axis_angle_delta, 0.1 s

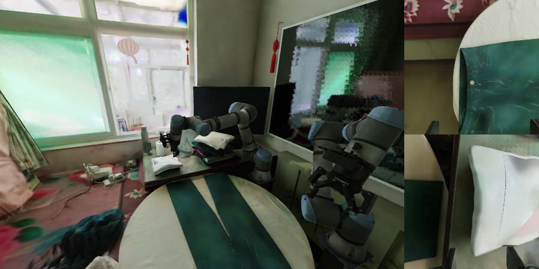R 690 -448 274, 5 -42 -90, 13 -89 43, 52. L 370 356 419, 48 0 -88, -1 -100 0, 88. Camera 840 580 792, -32 -88 -35, -94 34 0

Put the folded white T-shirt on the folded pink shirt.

done
